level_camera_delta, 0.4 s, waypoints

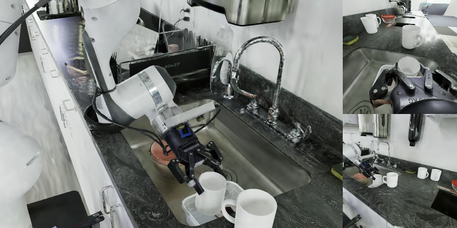R 100 561 628, 53 50 -69, -79 0 -61, 70. Camera 727, 0 50 87, 100 0 0

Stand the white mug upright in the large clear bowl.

R508499505493493496460
